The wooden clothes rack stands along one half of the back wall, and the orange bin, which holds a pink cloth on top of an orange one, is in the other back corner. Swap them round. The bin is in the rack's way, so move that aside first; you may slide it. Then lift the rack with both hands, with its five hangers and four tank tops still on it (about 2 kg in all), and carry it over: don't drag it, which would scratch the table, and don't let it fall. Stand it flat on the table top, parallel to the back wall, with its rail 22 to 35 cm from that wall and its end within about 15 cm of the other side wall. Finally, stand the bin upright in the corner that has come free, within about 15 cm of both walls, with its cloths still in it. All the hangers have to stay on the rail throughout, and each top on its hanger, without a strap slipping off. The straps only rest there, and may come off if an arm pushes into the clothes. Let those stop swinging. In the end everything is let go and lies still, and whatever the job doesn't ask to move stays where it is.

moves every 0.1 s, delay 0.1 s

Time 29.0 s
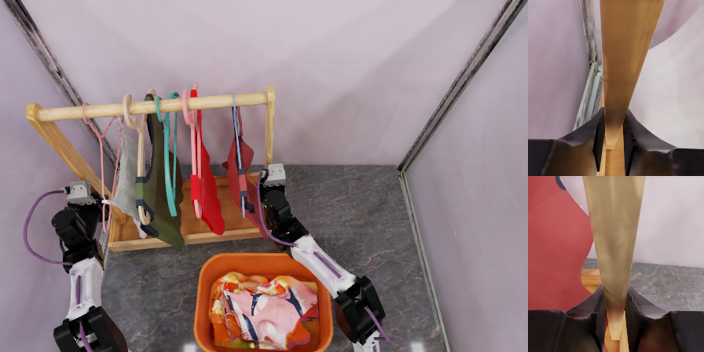C559 R506731390490511599600498510016 L378736374490521597599496511017

R499498499 L496474506511500506490
R500498499 L496473506511500506490
R499498499 L496474506511500505490
R499498499 L496473506511500506490
R500498499 L496474506511500506490
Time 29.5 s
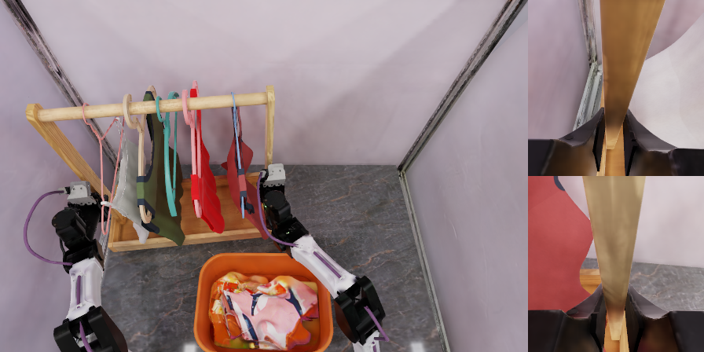C559 R506731390490511599600498510016 L378736374490521597599496511017

L496474506511500506490
L496474506511500505490
R502494499 L498470506511500505490
R504491499 L500467506511500505490
R509488498 L506463506512500506490
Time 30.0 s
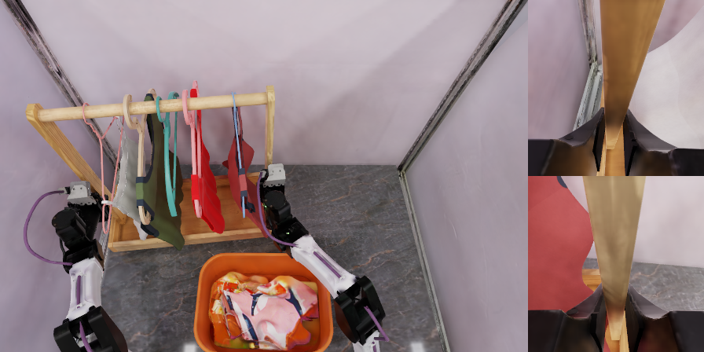C559 R506731390490511599600498510016 L378736374490521597599496511017

R515484497501500499490 L511460506512500505490
R524482496 L521457507512501505490
R533478494502501499490 L529454507512501505490
R543476491 L538454506513501505490
R550473490502502500490 L543451504514501505490
